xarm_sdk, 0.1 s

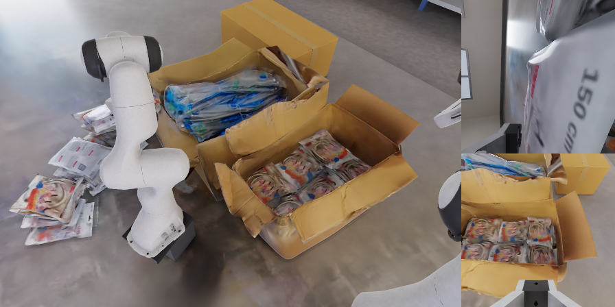R 616 -301 614, 18 44 -88, 93 -37 0, 0. L 256 891 268, -4 91 -42, 3 -42 -91, 29. Camera -297 -109 1257, 52 34 -78, 54 -84 0
right.set_servo_cartesian([615.7, -300.6, 614.3, -180.0, -28.5, 68.1])
right.set_gripper_position(0)
left.set_servo_cartesian([256.5, 891.3, 267.9, -114.8, -0.3, 2.8])
left.set_gripper_position(314)

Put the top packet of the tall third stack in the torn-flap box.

right.set_servo_cartesian([618.6, -305.3, 614.5, -179.8, -28.0, 68.3])
left.set_servo_cartesian([256.1, 892.2, 279.7, -115.0, 0.1, 2.8])
left.set_gripper_position(0)
